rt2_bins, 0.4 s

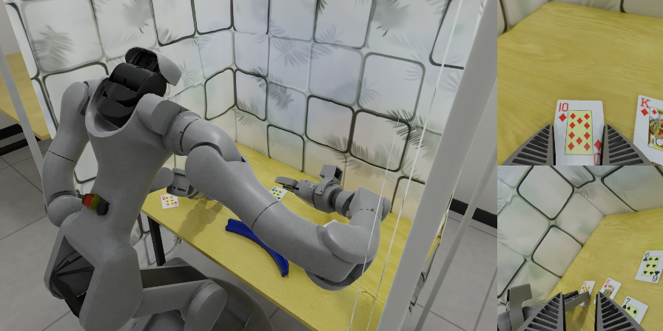R 376 -133 197, 23 91 -34, 56 -41 -72, 34. L 353 161 18, 69 24 -69, 34 -94 0, 53. Camera -457 -679 945, 63 53 -56, 64 -77 0

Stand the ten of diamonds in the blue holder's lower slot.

0 128 128 128 128 128 128 180 130 129 136 127 128 128 154
